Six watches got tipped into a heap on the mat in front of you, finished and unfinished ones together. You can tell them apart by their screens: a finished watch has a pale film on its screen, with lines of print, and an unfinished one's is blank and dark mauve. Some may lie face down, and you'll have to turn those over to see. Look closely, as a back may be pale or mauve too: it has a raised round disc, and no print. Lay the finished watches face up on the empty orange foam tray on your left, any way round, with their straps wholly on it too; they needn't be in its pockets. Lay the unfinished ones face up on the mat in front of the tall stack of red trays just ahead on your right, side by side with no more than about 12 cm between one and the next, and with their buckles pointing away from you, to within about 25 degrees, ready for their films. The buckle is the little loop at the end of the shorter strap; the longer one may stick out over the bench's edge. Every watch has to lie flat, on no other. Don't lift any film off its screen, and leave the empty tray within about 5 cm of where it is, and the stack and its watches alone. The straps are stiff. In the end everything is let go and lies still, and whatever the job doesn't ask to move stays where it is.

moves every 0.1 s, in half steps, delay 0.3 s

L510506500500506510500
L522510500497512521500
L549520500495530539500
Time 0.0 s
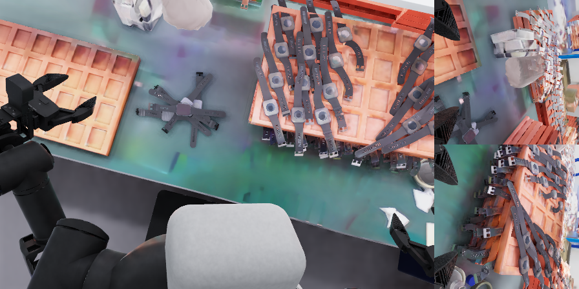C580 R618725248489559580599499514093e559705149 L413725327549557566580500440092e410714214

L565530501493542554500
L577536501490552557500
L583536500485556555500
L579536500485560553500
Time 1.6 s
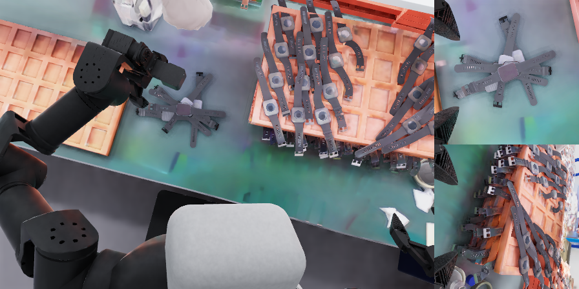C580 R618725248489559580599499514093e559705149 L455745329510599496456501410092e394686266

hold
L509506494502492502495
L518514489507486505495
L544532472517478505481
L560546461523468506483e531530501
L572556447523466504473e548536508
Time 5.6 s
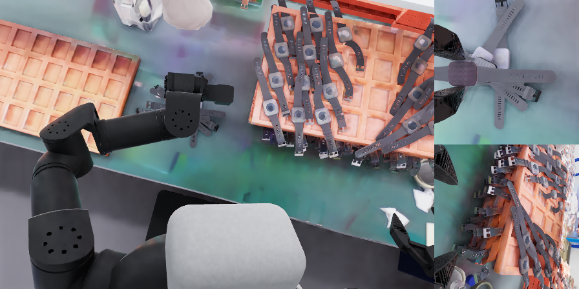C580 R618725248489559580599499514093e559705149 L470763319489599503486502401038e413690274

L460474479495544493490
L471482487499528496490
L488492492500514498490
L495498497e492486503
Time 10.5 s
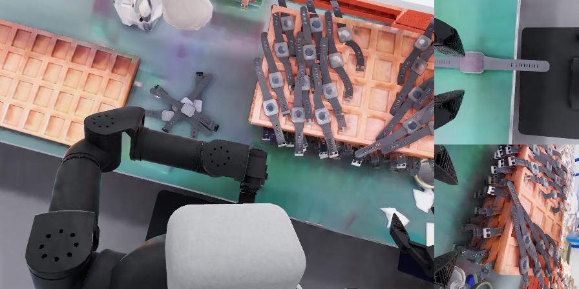C580 R618725248489559580599499514093e559705149 L516768270500600500402500517048e430692278

L411482584505442503500
L431492603505430503500e458480493
L443500613507422503500e482488499
L446502623511420504500
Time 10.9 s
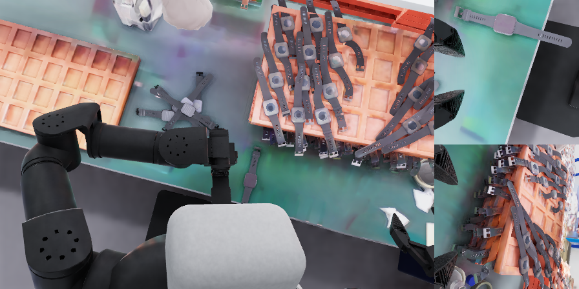C580 R618725248489559580599499514093e559705149 L495762284498600502401498485048e413688277

L451502618511422502500
L455504613508422501500
L464504587506442501500
L476502559506462501500
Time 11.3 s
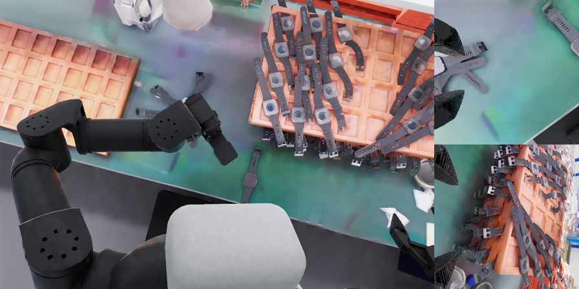C580 R618725248489559580599499514093e559705149 L484762308494600505426499433048e410686277

L489500528504482501500e508490511
L498500511e504488510
L499498506
L499498504
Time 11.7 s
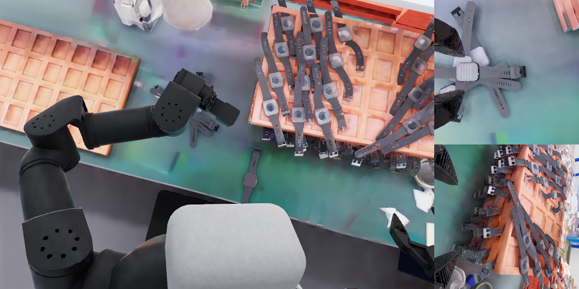C580 R618725248489559580599499514093e559705149 L479763320492599506450501414048e413687278

L499498504
L499498504
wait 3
L500520502498496511500
L500538502497492521500
L502552500499496516500
L496560501500498510500
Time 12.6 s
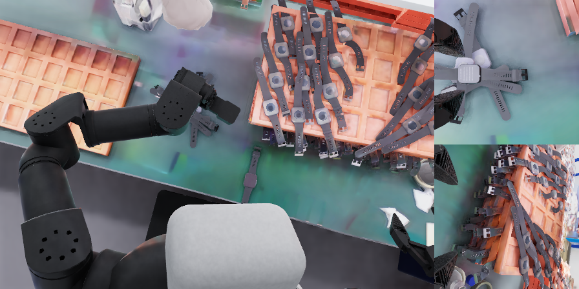C580 R618725248489559580599499514093e559705149 L478764321489599506451500413048e415687279

L489546498499500506500e517502503
L495530493e507496505
L499508504500500502460
L500502500500500500460
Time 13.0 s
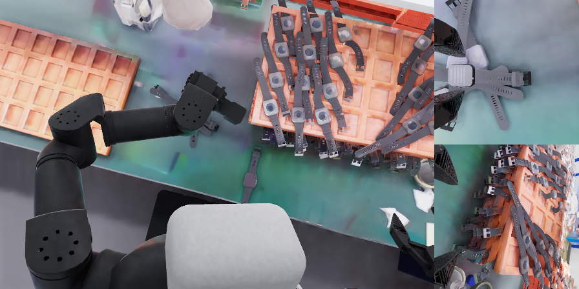C580 R618725248489559580599499514093e559705149 L477775321480598505453495412048e422689280

L502500500500500500462
L502500500500500500464
L502500500500500500464
L500500498500500500464
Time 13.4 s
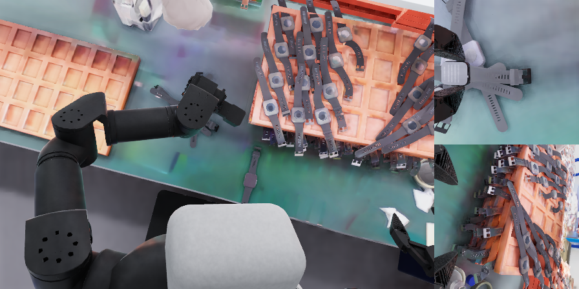C580 R618725248489559580599499514093e559705149 L477776321479598505453495412038e423688280

hold
hold
hold
hold
hold
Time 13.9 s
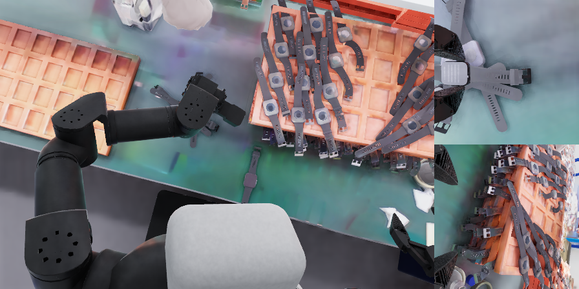C580 R618725248489559580599499514093e559705149 L477776321479598505454495412038e423688280

hold
L500492500
L500484500
L496460503500506498490
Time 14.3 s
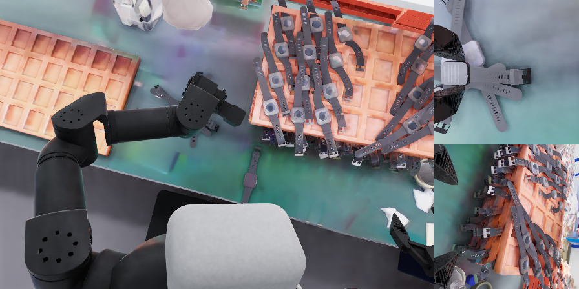C580 R618725248489559580599499514093e559705149 L477776321479598505453495412038e423688280

L490440504499510496490
L462438505495528493490
L439444498490548488490e387432491
L417454500491554485490e374424475
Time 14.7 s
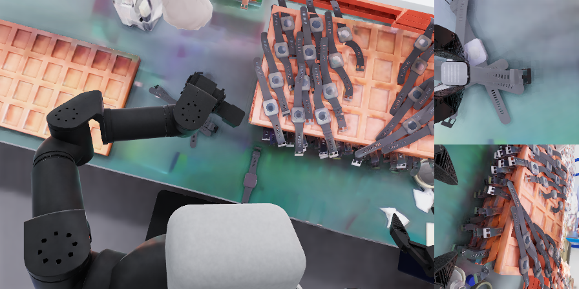C580 R618725248489559580599499514093e559705149 L476769320480598505450494413038e416684280

L413460503494556487490
L433474499494540491490
L456480506497522494490
L485490505499510496490
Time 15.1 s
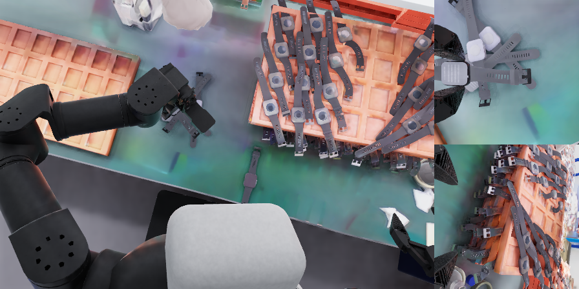C580 R618725248489559580599499514093e559705149 L462761318491600502419494441038e398673277

L493494507
L501496504
L503496504
L504496501
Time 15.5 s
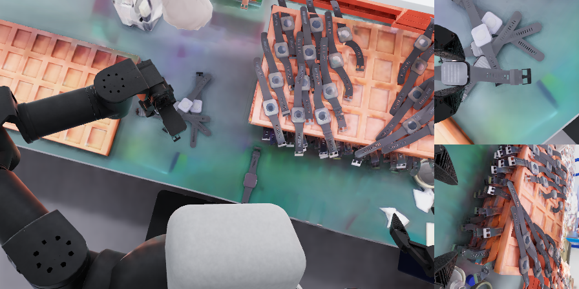C580 R618725248489559580599499514093e559705149 L456758318494600501414495449038e390668274

L504496501
L502498502
hold
hold
hold
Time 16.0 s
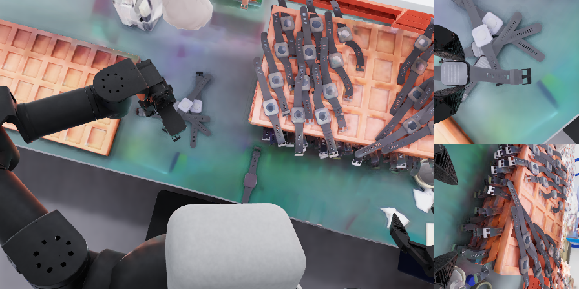C580 R618725248489559580599499514093e559705149 L456758319494600502414496449038e390668273

L484500503500508500490
L468500505498518498490
L429500514498532498490
L402500521498544498490
L379504527498546500490
L377506525498550500490
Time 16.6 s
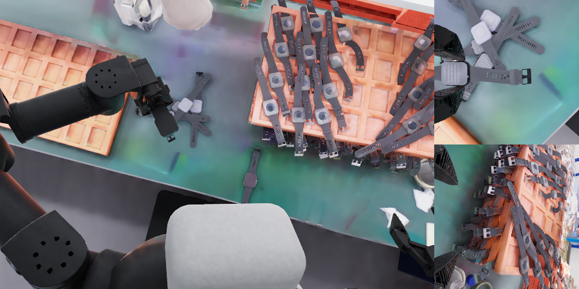C580 R618725248489559580599499514093e559705149 L451758319497600501407498464038e387665272

L376518523498550500490
L378526525498548498490
L396536520498538498490
L418538518500530498490e509516505
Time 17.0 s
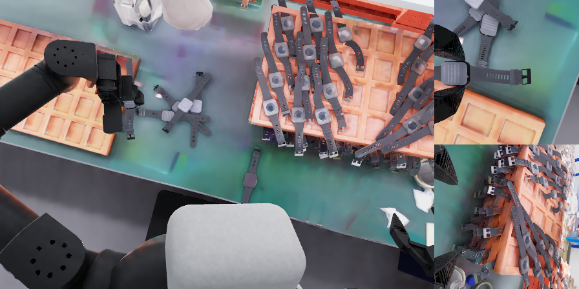C580 R618725248489559580599499514093e559705149 L428760324499600501400499503038e383661269

L457542508500518500490e509522505
L486546498
L498534498
L495522495
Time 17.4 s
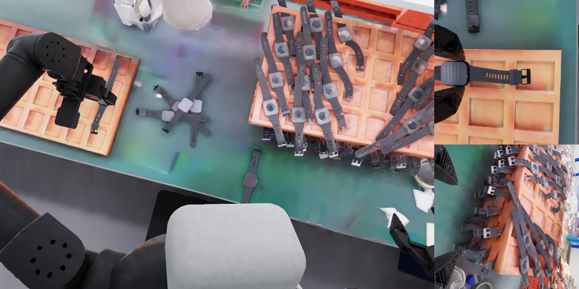C580 R618725248489559580599499514093e559705149 L410767327500600501403500526038e384661270

L498512498500502500514
L497508496498502500513
L498504498498500500510
hold
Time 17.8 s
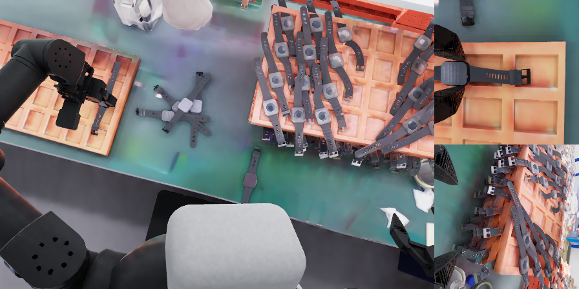C580 R618725248489559580599499514093e559705149 L410772327501600500404501527038e385663271

hold
hold
hold
hold
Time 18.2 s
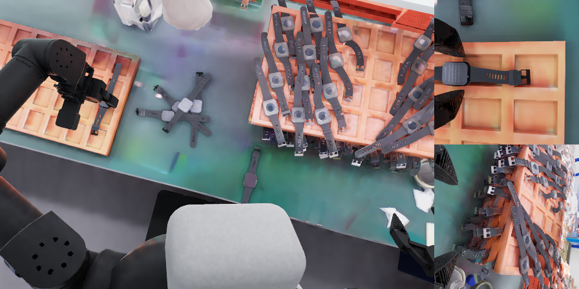C580 R618725248489559580599499514093e559705149 L410772327501600500404501527048e386663271

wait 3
L502488498
L504474497
L528450499
L551432499502504500500
L588448503500512500500
L612472505498518500500
L636492503496522499500
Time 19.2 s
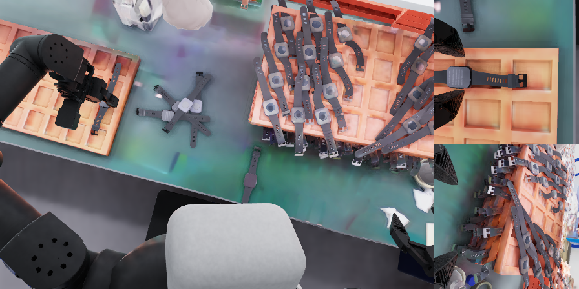C580 R618725248489559580599499514093e559705149 L415764326500600499404500528048e387662272

L635500505496524499500
L635504505494524499500
L635504505494522499500
L631512506496522499500
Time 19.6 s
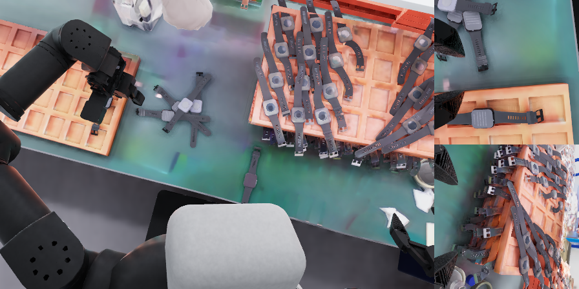C580 R618725248489559580599499514093e559705149 L439761327499600497409500541048e397664280

L625518507496522501500
L592516504496514501500
L563510503498510500500
L523506504
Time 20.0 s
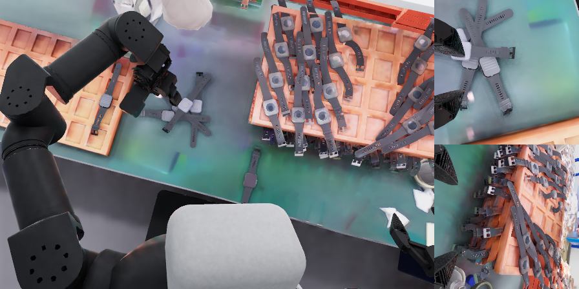C580 R618725248489559580599499514093e559705149 L465763328498600493417502555048e416667289

L510500500
hold
hold
hold
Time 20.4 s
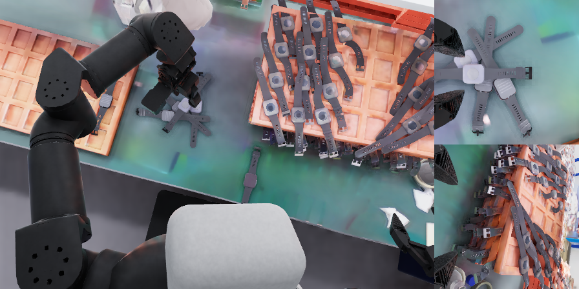C580 R618725248489559580599499514093e559705149 L474765328497600492419503559048e428668292

L500520500500498498500
L502540502
L503558495
L505564491
L500550490
L501532492
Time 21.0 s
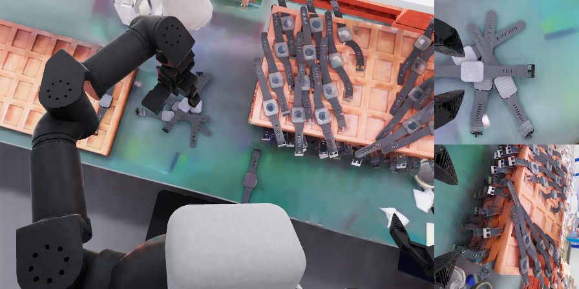C580 R618725248489559580599499514093e559705149 L474771329499600493419503558048e429670291

L502514498500500500460e507496503
L502506498500500500460e503492504
L500500498500502500462
L502502498500500500464
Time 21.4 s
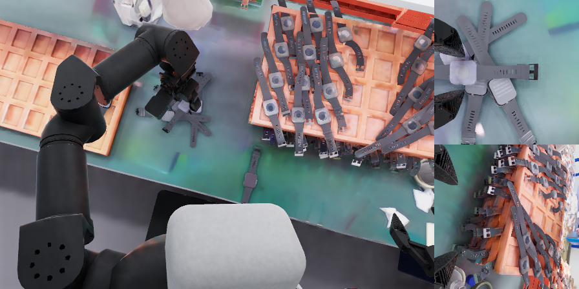C580 R618725248489559580599499514093e559705149 L474778328499600492419503558039e431672291

L502502500500500500464
L502502500500500500464
hold
hold
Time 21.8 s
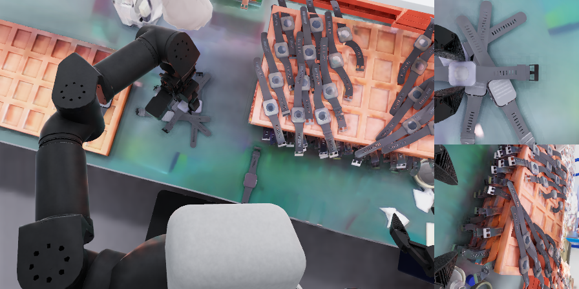C580 R618725248489559580599499514093e559705149 L474778328498600492419503558038e431671291

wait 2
L500492498
L500484498
L500454500499498496490
Re510482478 L503428504
Re512478474 L509422507503484483490
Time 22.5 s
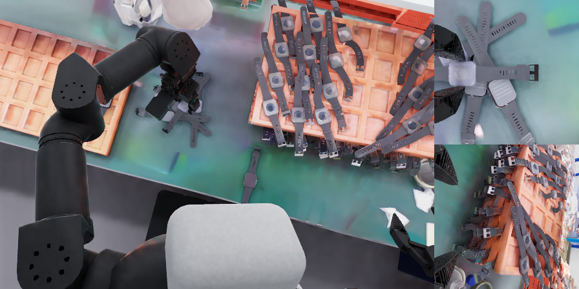C580 R618725248489559580599499514093e559705148 L473778327498600492419503558038e429671291

R499504496 L518428501505470469490
L510440496501456457490
L514448489497448446490
Re512478476 L514450489490446443490
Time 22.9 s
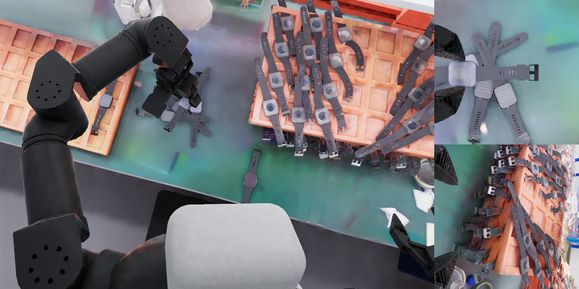C580 R618725247489560580599499514093e560703146 L476763328511599494413513548038e417668288

Re513474471 L514452487484450444490
R499504494 L514452489480452445490
L512454488476454445490
L514454487470460444490
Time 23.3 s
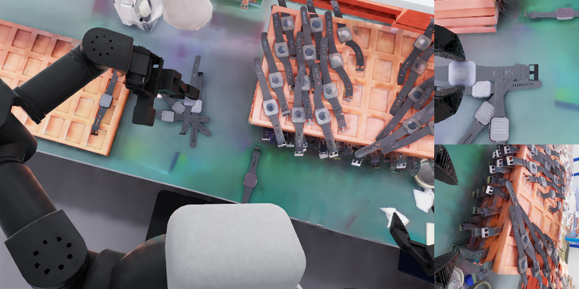C580 R618725248489559580599499515093e561702145 L481752326552585500415552511038e394669276

Re513478480 L514454487465464441490
R483496507501502508500e507480481 L511458492460466446490
R463496508500502514500 L508464490457470451490
R421486524505506528492 L510468490446472461490
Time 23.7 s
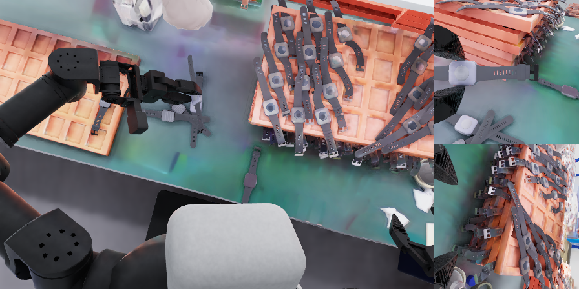C580 R618725248489559580599499514093e561700143 L486740324584555506449581473038e384670266

R390480533505508542492 L510474488436476472490e497520482
R375474540506508546487e469520518 L512474490432478481490e490510479
R375472540506508546491e466524524 L514472489428478484490
R382478535503504542489 L514468487430480484490
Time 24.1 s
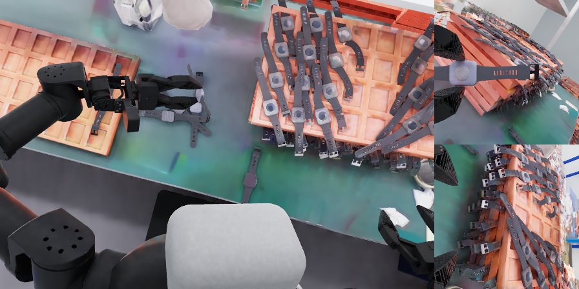C580 R603723251480555581597520510088e558701144 L488732323595531509483572433038e382673262

R392478535503504538493 L514470485428482484490
R404478533502504534491 L514470485428484484490
R411480528502504532494 L514466487428484484490
R408486522498504537491e499472460 L514464489428486484490
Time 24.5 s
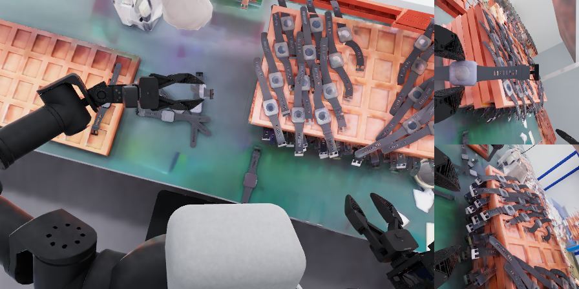C580 R579719258468545583586550505075e551706148 L491727322597524510503526404038e380672259

R394490520495502543493 L517462491430486484490
R378488525494500548489 L515462495430488484490
R372484532496500549492e486472466 L515460493428490484490
R371484543495498552492e491488485 L513460496428490484490e500500498
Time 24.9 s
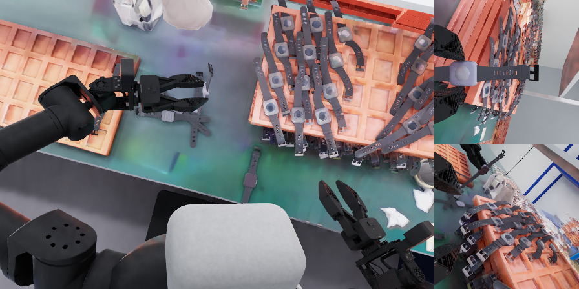C580 R559715265460535585570571504065e548705148 L494721320598518511516470406038e378669258

R370488549491494552495 L514460498430490484490e502506500
R379480566493494552500 L514462498428490482490
R387476574495494552500e501530542 L512466498428492484490
R389476572494492550500e506530546 L510468500431494486490
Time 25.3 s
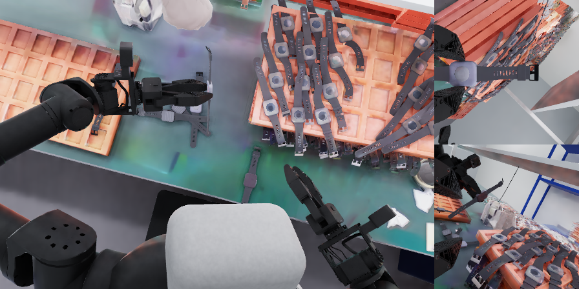C580 R535711275451522584542591501056e545704147 L496714318599512510515422439038e378668259

R388482566492490548500 L511466502433496485490
R415486549494492536500 L509476503451498488490
R443490532494494525500e515514526 L505486503470498493490
R472498513496496513500e522506508 L503494504485498496490
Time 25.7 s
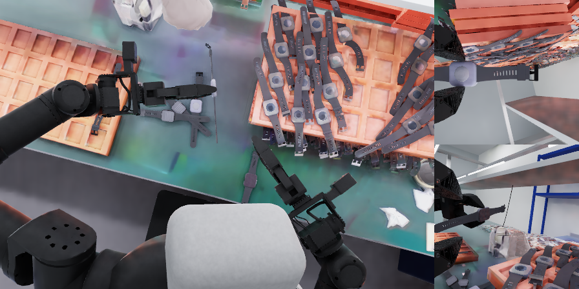C580 R514707291444506582508600498055e544710156 L499707317599505510506401490038e379669260

R485504495496496503500
R497506494
R497506494
R497508494
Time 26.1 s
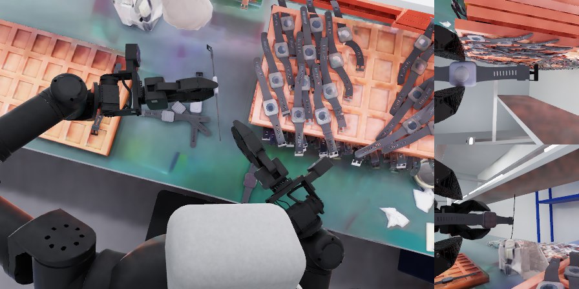C580 R507705296442500581497600498055e544713161 L500706317599503510503400504038e380670261

R497508494
R499504496
hold
hold
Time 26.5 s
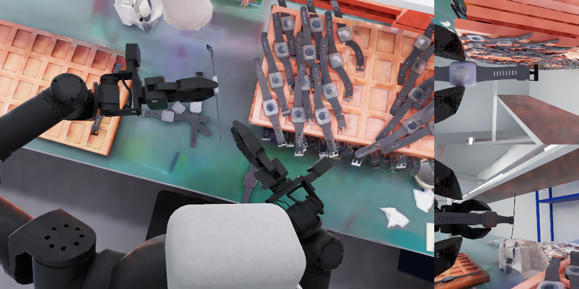C580 R507705295442501581497600497055e544713161 L500706317599503510503400504038e380670261

hold
R487500508500500500493
R476498516500500498493
R462494529502500498488e514512524
R454492536502500498491e522514531
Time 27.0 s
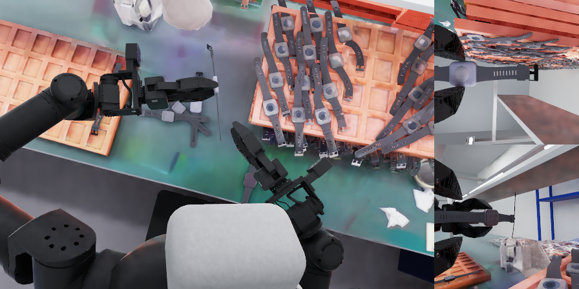C580 R506706295441502581497600496053e545713162 L500706317599503510503400504038e380670261

R455494524502496498489
R471492517502496500492
R490496512500500500460e518506513
R497496505500500500463e521502504
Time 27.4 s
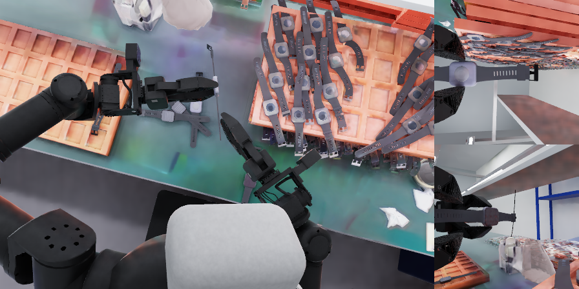C580 R498705301441503581499600496041e546715166 L500706317599503510503400504038e380670261

R495498497502498500475
R496498499502498500481
R496498499500498500481
R496498499500498500481
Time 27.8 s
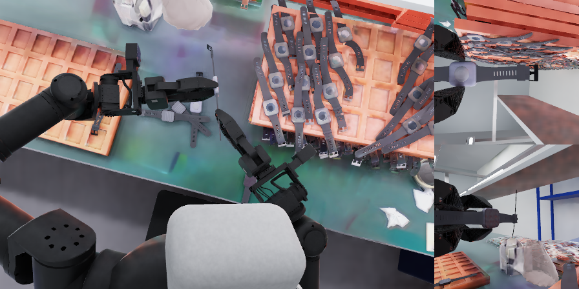C580 R498705303442503581499600496020e548716168 L500706317599503510503400504038e380670261

R495498497
R495498497
R496498499
R496500499
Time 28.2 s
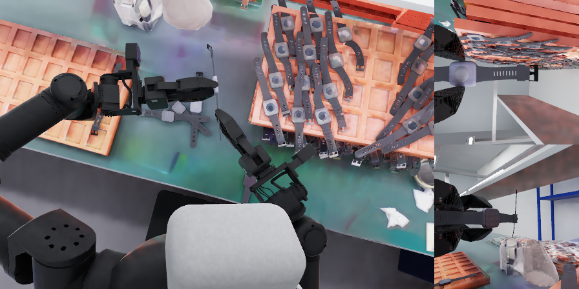C580 R497705303442503581499600496020e548716168 L500706317599503510503400504038e380670261

R496500499
R496498499
R496498499
R496500499
R498500498 L500500498500500500517
R498498498 L500500498500500500517
R498498498 L500500500500500500515
R505500503 L500502500500500500506
R505500503
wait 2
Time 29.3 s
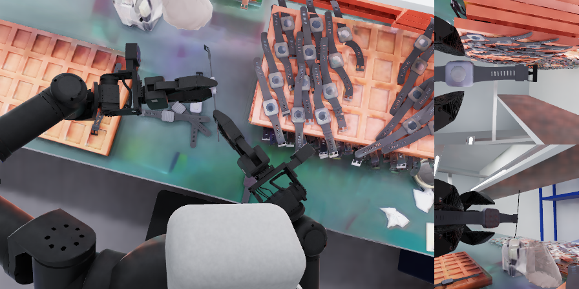C580 R496705302441503580499600496020e548716168 L500706317599503510503400504053e380670261

hold
R511502496500500498490 L487500498
R519506493501500496490 L477500496
R525526459499496480490e576484469 L459512497510500510500
R526542428498492466490e600468446 L448524495520500519500
R517554398498484454490 L451540496538500532500
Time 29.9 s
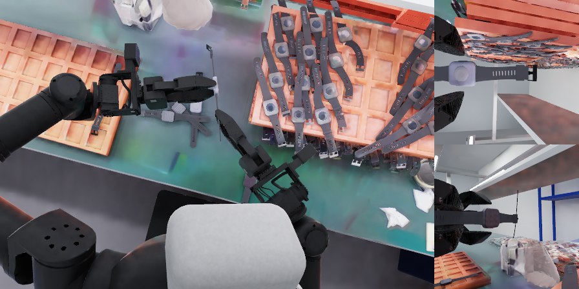C580 R499705302441503581500600496020e553714165 L497705317599503510502400504053e379668260

R514562384497482450490 L459558495550502544500
R516566380497478450490 L462558494555506549500
R513564378497476450490 L464560492556510551500
R528570394505478446490 L466560492554516552500
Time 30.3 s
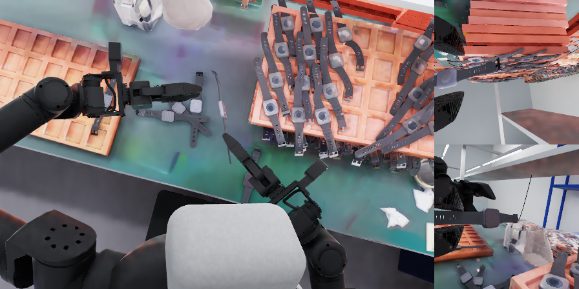C580 R504716284438523575532595497020e568706155 L487715317596523514526406477053e374661256

R539576406509478448490 L466560490552520552500
R560590425514484443490 L467558496550522552500
R573594439522486439490 L466558494546526553500
R573598439520484440490 L468560491542530554500
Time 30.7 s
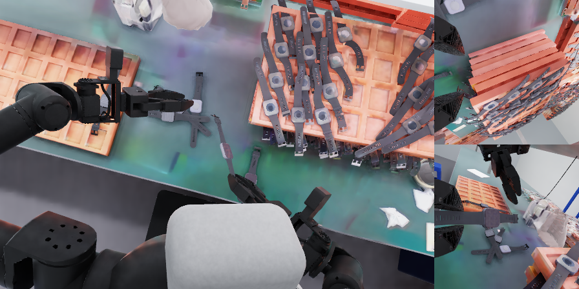C580 R510730262441545567566575508020e580691142 L479730316582553520553441440053e371656252

R571602439516484440490 L470558493542532554500
R563602442512492443490 L472558493538536556500
R558600445509498446490e476484478 L474560490532538557500
R534588460504526463490e417516466 L477558494528542556500e534560533
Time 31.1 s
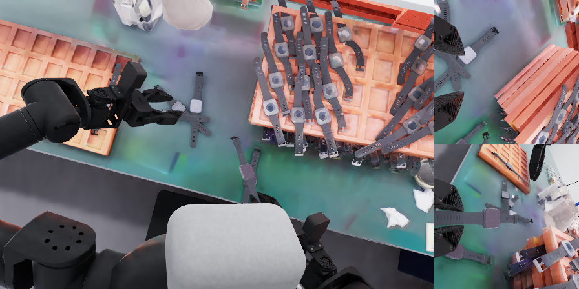C580 R527749253458556571590533526020e584678134 L470744316559576528553489416053e372657254

R514578475504556477490 L476560492524544559500e543568535
R492570487510562490490 L480560487520542555500
R486566498514558498490 L481560483515542554500
R489560504510540500490 L483548485508532543500
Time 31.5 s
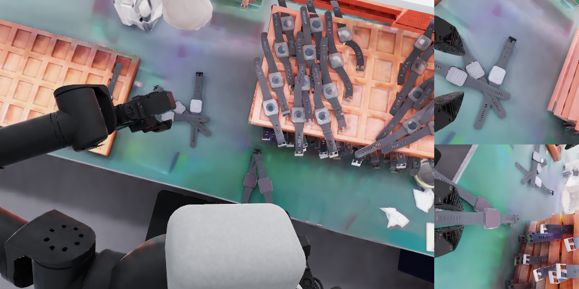C580 R538767246493560579600501508020e572678130 L460757317529590534521528406053e378666260

R490550510506524501490 L493534483503522528500
R499532508502512498490 L495516497502510514500
R496520503e523522518 L497506496
R500508500500500500520e535514512
